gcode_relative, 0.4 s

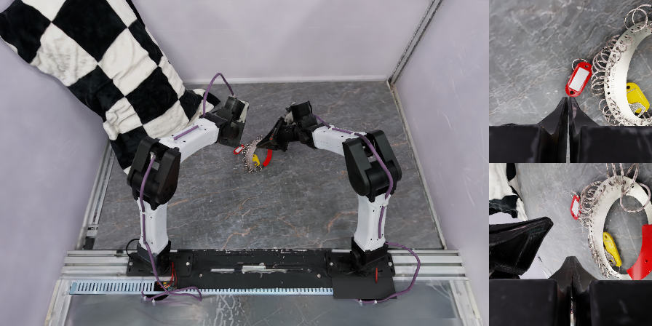R 397 -11 70, 31 75 -58, -24 -53 -81, 0. L 411 83 57, 49 -16 -85, -32 -95 0, 0. Camera -167 14 956, 48 3 -88, 1 -100 -3

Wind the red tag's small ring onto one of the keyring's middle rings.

T1 G91 G1 X0.0 Y0.0 Z-2.5 A-0.2 B0.5 C-0.2 S0.0
T2 G91 G1 X12.1 Y-9.2 Z-17.6 A2.0 B6.0 C2.0 S0.0
